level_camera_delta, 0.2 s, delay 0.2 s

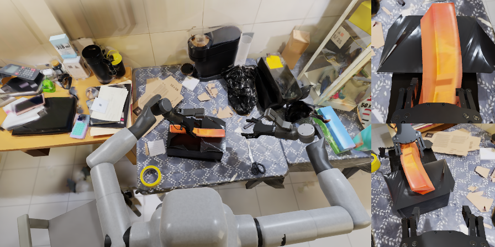R 277 965 458, -80 48 36, 40 0 91, 71. L 44 1022 472, 62 78 -6, -10 0 -100, 56. Camera 1187, -1 89 45, 100 1 0

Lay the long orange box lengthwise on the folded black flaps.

R500500500500500500501 L500499500500500500516
